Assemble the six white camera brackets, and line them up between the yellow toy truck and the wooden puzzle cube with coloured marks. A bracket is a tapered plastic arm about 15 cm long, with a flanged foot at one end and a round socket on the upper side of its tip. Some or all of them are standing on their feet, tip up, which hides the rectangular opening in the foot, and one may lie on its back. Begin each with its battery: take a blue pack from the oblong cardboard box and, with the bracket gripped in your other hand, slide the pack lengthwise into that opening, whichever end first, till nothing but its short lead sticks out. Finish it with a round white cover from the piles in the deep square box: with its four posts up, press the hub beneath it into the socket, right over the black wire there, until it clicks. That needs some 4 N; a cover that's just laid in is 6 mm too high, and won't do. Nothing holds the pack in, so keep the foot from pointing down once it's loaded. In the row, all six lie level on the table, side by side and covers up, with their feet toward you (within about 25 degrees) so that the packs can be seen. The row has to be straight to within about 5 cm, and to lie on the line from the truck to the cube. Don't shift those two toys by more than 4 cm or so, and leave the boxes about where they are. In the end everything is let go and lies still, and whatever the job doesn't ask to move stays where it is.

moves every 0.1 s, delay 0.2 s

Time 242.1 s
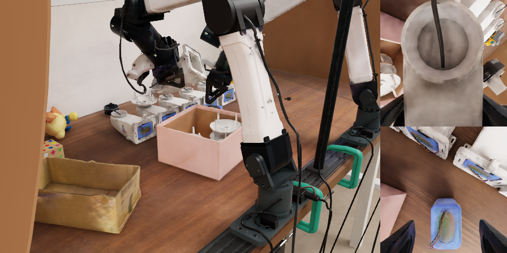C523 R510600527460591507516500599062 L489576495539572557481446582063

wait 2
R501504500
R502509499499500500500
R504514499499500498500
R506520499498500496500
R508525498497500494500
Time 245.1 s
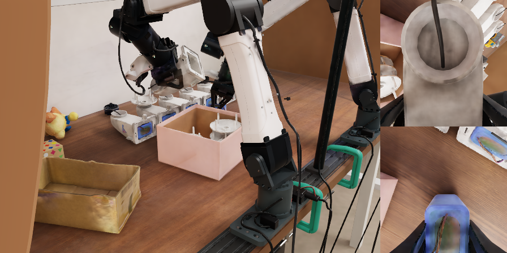C523 R515606526466594504517502599037 L489576495539573557480446582063

R511444499499517523490
R514450498497518522490
R516451499497519522490
R515449500497520523490
R515448500498520523490
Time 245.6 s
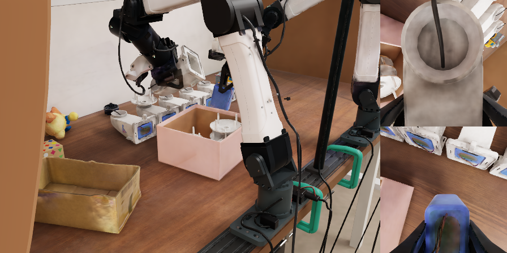C523 R522590525446583511534510593037 L489576495539573557480446582063

R515448500498520523490
R516450499498520523490
R516450498497520523490
R517450499497520523490
R515453500498518522490 L510500512
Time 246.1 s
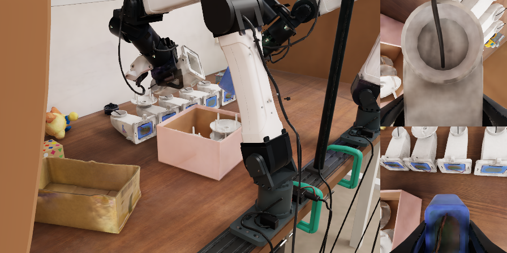C523 R531577525432570524552523582037 L489576495539573557480446582063

R513456501499517520490 L519500523
R513460501499516519490 L529501530
R513461501499515518490 L537502532498500498490
R514461501499515518490 L536503532497499497490
R514459502499515519490 L535505530495498497490
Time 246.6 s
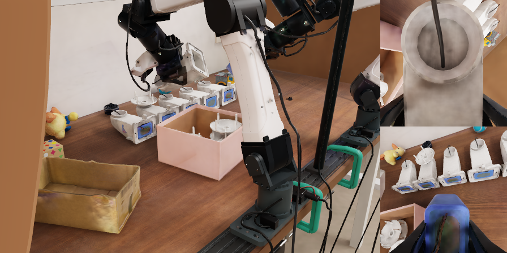C523 R538567523426557536561536571037 L494575505537571560483442580063

R511468502499512515490 L525506518495498497490
R512469503499512514490 L523504520496498498490
R514468502499513514490 L524502525497498499490
R516465501499513516490 L527502530
R513468502500511514490 L525502522
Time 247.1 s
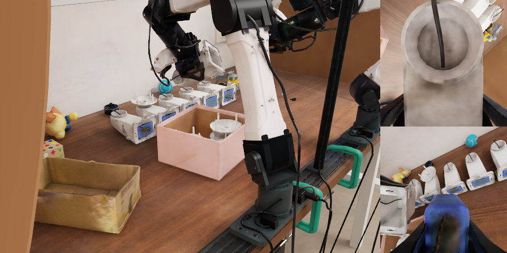C523 R542560523424547544564546562037 L504575515538572559481444581063

R509475504500509511490 L520502518497498499490
R506482504501506507490 L515501516
R504484502501504506490 L515501516
R504484501501502505490 L516502514
R503484500501502505490 L515501512
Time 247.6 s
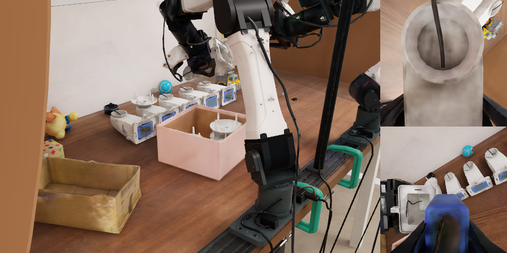C523 R545556524425542551566551556037 L511576524538572558480445581063

R503485500501502505490 L513501510
R501488500501501504490 L511500509
R500490501500501503490 L511501509
R499492500 L511501509
R499492500 L512501508
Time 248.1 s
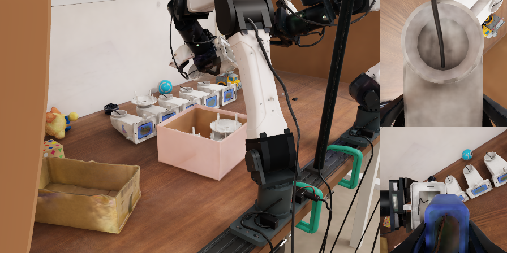C523 R546554523424539552565552555037 L514576527538572558479446581063

R499493500 L510501506
R499496499 L508500504
L506501502
L506500502
L506501502
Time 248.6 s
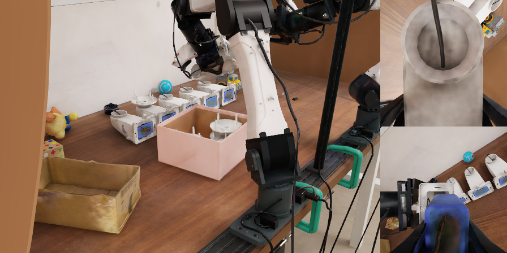C523 R546552524424538553564553555037 L516576529538572558479446582063

L506501502
L506500502
L503500501
hold
hold
hold
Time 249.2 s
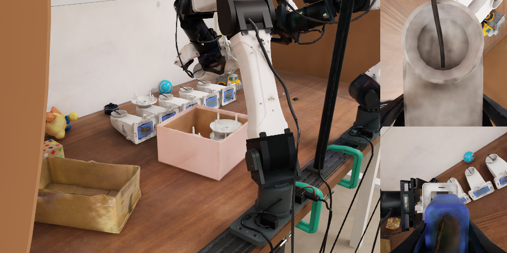C523 R545552523424538552564554555037 L517576529538573557480446582063

R497501499
R495501498499499501490
R493503500
R492504501
R492507501
R492509502
R495509501
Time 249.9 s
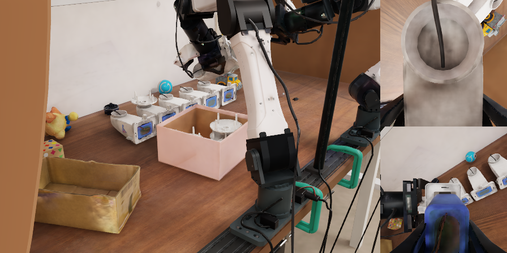C523 R543551523423537552563555555037 L517576529537573557480446582063

R497510501
R499509502
R499509502
R499509502
R499509502
R499510501
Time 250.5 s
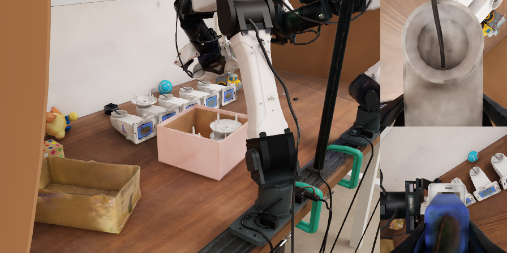C523 R542551523422536551562556555037 L517576530537573557480446582063

R500510500
R501508500
R501503500
hold
hold
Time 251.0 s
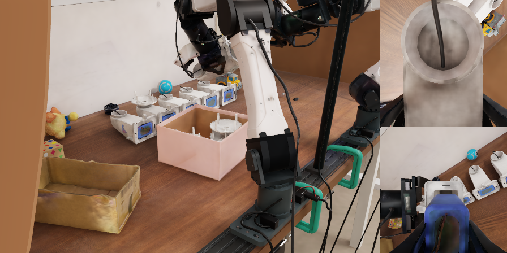C523 R542554523423538551563555555037 L517576530537573557480446582063

hold
R498502502
R497503503
R495505503
R494506502
R494506502
R494505503
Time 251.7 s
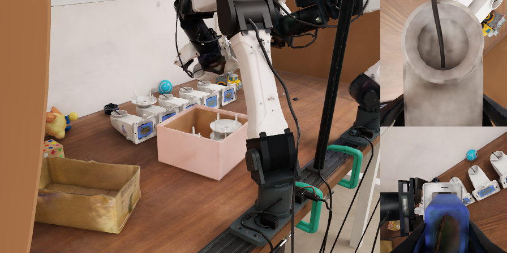C523 R541555524423537551563556554037 L517576530537573557480446582063

R491507503
R488510503
R491510502
R492510503
R492508503
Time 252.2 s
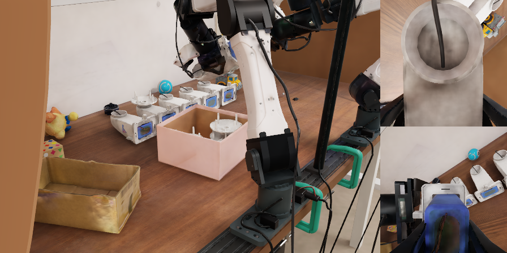C523 R537557526423537551563556554037 L517576530537573557480446582063

R492509503
R495507502
R495506502
R495506502
R493507502
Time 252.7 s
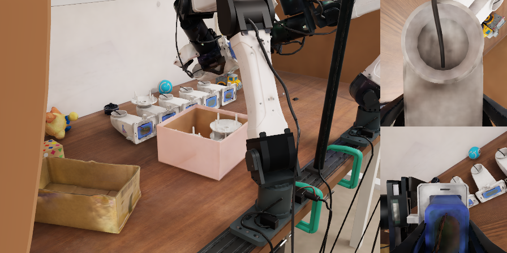C523 R534559527422537551563556554037 L517576530537573557480446582063

R493507502
R495506502
R497504501
R499502500
R499502500
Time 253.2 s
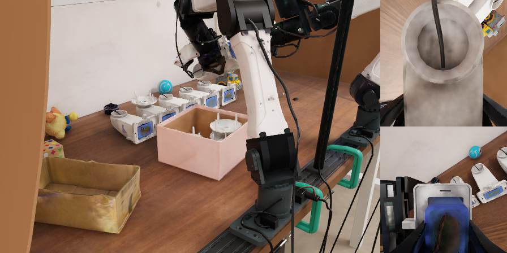C523 R532561527423537551563556554037 L517576530538573557480446582063

hold
hold
hold
hold
R500501501500500499514
R501501501500500499514
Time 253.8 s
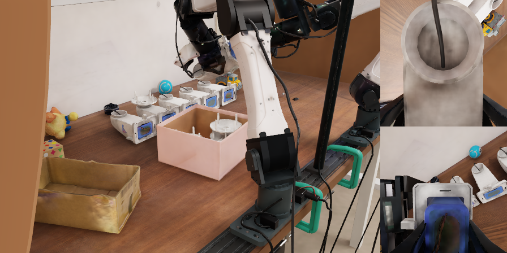C523 R532562527423538551563555555037 L517576530538573557480446582063

R501500501500500499512
R500500499
hold
hold
R508494497
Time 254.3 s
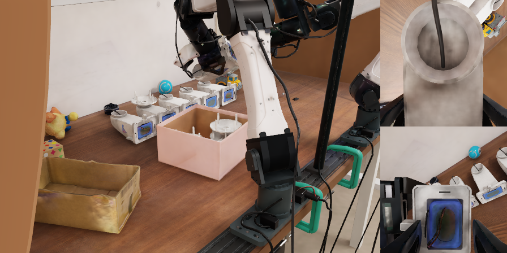C523 R532562528423538551563555555050 L517577529537573557480446582063

R515488495
R520477493
R521471493500500505500
R512476494500501505500
R504482497500501505500
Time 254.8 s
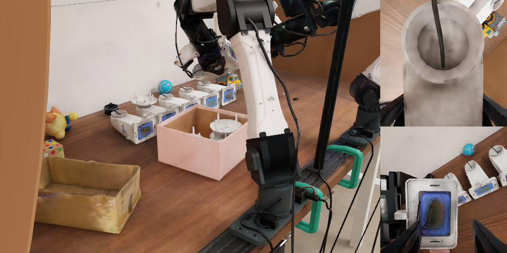C523 R539560526424541551565552555050 L517577529537573557480446582063

R500490498500501503500
R500492498
R500492498
R500492498
R500493499
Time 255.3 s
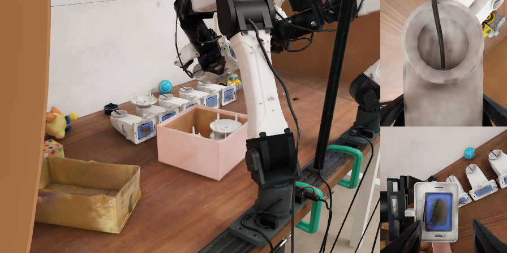C523 R540558526424540551564553555050 L517576529537573557480446582063

R500494499
R500496500
hold
hold
hold
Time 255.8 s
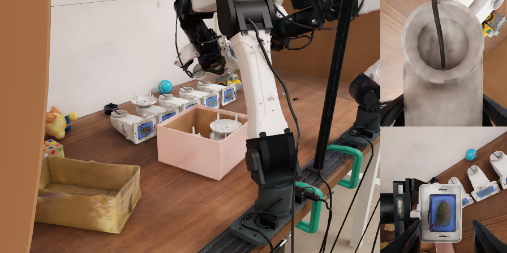C523 R540556526423538552564554555050 L517576529538573557480446582063

hold
L488496492499503505490
L476491485497506509490
L466485482497508513490
L453485485500509517490
L450493483499510519490
L453500483497510519490
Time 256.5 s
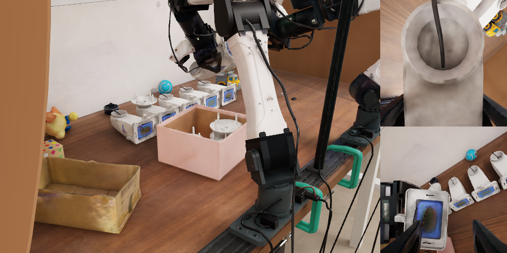C523 R540556526423538552564554555050 L511571523537578550488450586063

L453505482497511520490
L453506480496512520490
L454506479495511519490
L452508478495511519490
L452510477495511520490
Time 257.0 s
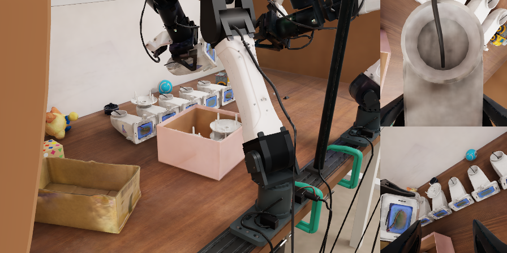C523 R540556526423538552564554555050 L496570516528586543507454588063

L454512476494511519490
L454514475493511519490
L453516474492511519490
L454517473491511518490
L453518471490511518490
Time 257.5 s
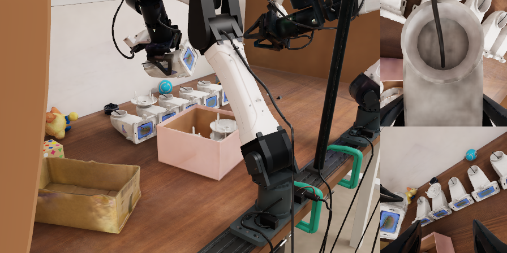C523 R540556526423538552564554555050 L480572509515592537526460588063

L453519471490511518490
L453520471490511518490
L453523471490511518490
L455529468489511517490
L457530466488510517490
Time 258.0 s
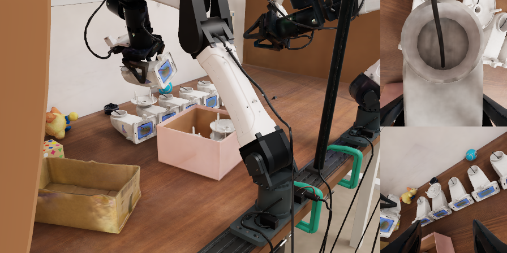C523 R540556526423538552564554555050 L464576502501595532542471586063

L470518471490508513490
L471512472490507513490
L468511473492508515490
L463515470491508517490
L472508470491506513490
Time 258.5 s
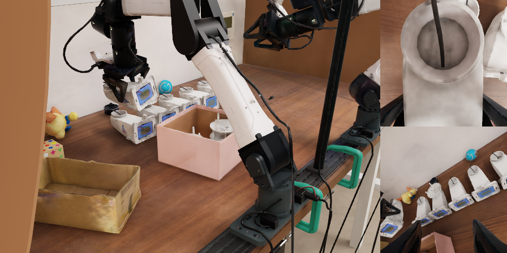C523 R540556526423538551564555555050 L453588496492596526554482582063

L472506473492505513490
L470510479493506514490
L471513480493505512490
L475518484492503509490
L478523490493502507490
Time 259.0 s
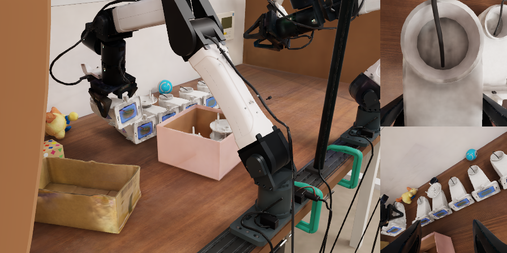C523 R540556526423538551564555555050 L443597492482596524562492578063

L482530494493501504490
L488531491492500502490
L491529492492500501490
L491522493493499503490
L492521494493499503490
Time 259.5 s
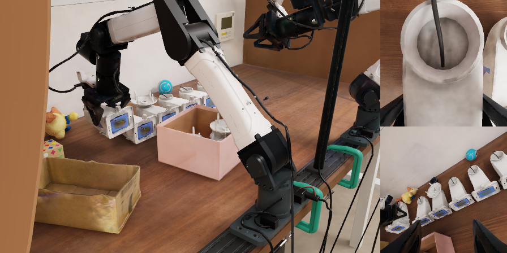C523 R540556526423538551564555555050 L438603493479595524563494577063

L494520494493499503490
L495520493493499502490
L496519493493499502490
L497520494493499501490
L497520495493499501490
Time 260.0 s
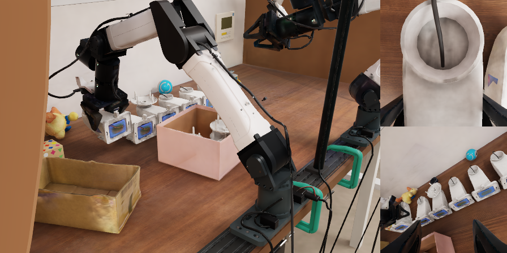C523 R540556526423538551564555555050 L437607494478594524563495577063

L497518495493499502490
L497513495494499503490
L496508495494499503490
L497508493494499502490
L498508493494499502490
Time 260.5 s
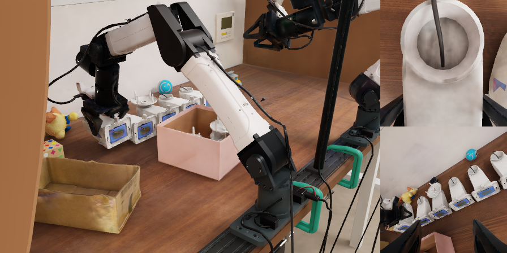C523 R540556526423538551564555555050 L437610495479595524564495577063

L498508493494499502490
L498507494494499502490
L499505495496500501490
L499503496
L499499499
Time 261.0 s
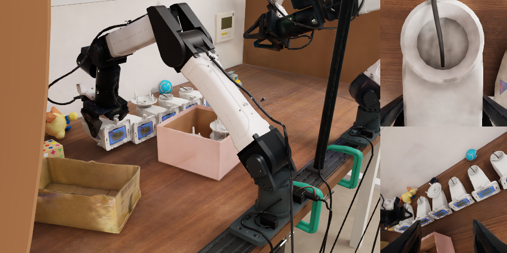C523 R540556526423538551564555555050 L436612493477595519563499578063

L499498499
hold
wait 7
L500503501
L500508501
L500512501
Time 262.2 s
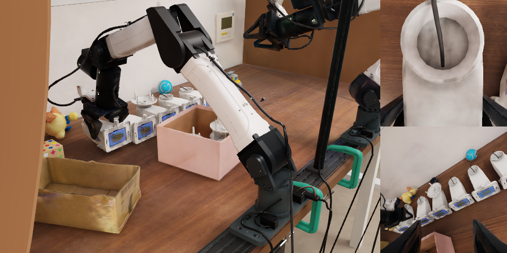C523 R540556526423538551564554555050 L436613493477596518563501577063

L501516500
L503517499
L504516498
L503514498499500499520
L503513498499500499520
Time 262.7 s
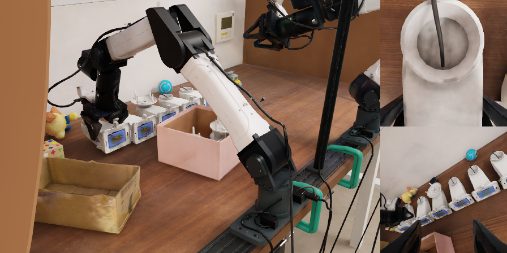C523 R540556526423538551564554555050 L436614494476595519563500577063

L503512498499499498517
L504512497
L504512497
L504512497
L503495497
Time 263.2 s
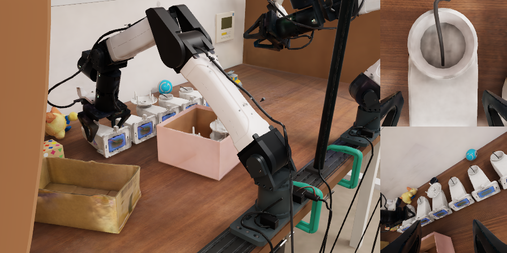C523 R540556526423538551564554555050 L435614494475595520563500577081

L502478498
L500469500
R493507488500500496494 L493456506504500503500
R487514476501500491494 L494451506505501504500
R484517472501501489500 L495449505506501504500
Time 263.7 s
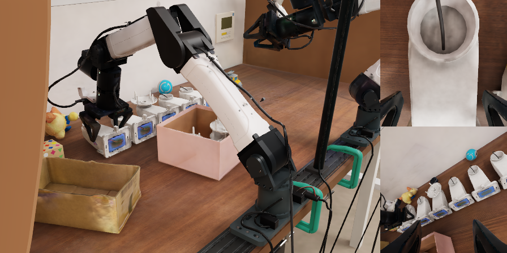C523 R539556525423539551564554555047 L437611492479597516563501577082

R484520474502504488494 L494454504511503505482
R484519475502506489494 L494458504517505506482
R484513476502507492500 L495462500519506506491
R484514476502507492494 L498467495519507504485
R484516475502507491494 L500471496519508503485
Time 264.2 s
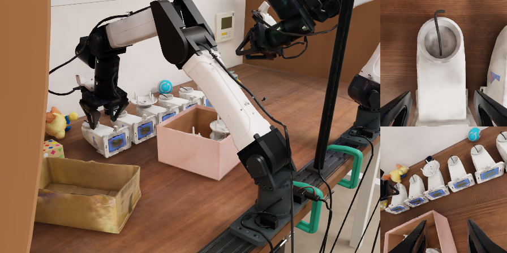C523 R531564510431554549571537560039 L436603493476593527565495575064

R484516475502506492500 L502473497518509503492
R483516474502506492494 L503472499519509503484
R482517472502506492494 L503470499520510504485
R481516473502506493500 L502470499519509504493
R482518472502505493494 L503469499519510504484
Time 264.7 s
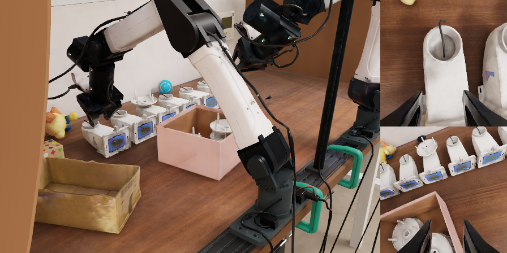C523 R524571498444564552578520560028 L435602490476585547571482568035

R481518471502505492494 L503469499520510504484
R482518471502504492500 L503470499520510504493
R482520472501504493500 L503470499519510504488
R485520475501504494500 L504470500518510504488
R487520478501503495500 L505469500517509504500
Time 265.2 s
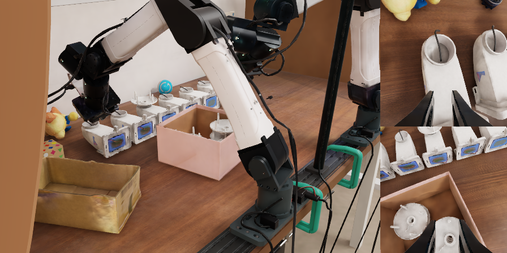C523 R516577486456571554581506559022 L434600488478573565576471558012

R490519481501503495500 L504469500516508504500
R494514488501502497500 L504470501512506504500
R497515492 L503471500511506504496
R500516496 L502471500512506504500
R501519497 L501471499512506505500
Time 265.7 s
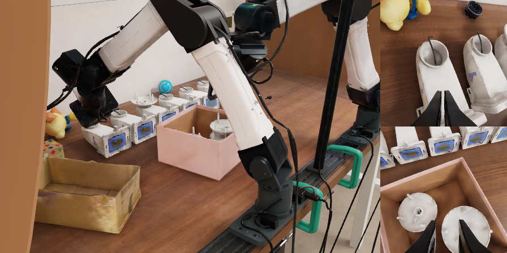C523 R512582479461574555582500557022 L435598488482563575580465549000

R501522498 L501472498511505504500
R503524499502502497500 L503473498510505504500
R505526499502501496500 L502473499510505504500
R505526499502501496500 L502473498510505505500
R505523500502501497500 L501473499509504505500
